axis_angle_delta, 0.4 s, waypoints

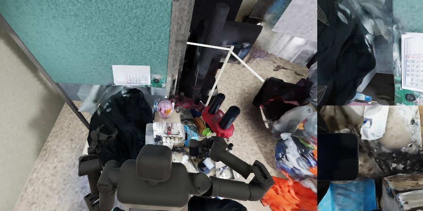R 279 -309 15, 1 20 -98, 100 -3 0, 79. L 373 343 188, 94 -24 -26, -25 -97 0, 94. Camera -129 -23 1232, 56 2 -83, 6 -100 1

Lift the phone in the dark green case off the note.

right position: 0.0 -0.1 -0.2; rotation: 0.50 0.46 -0.73 0.2; gripper: 6.7
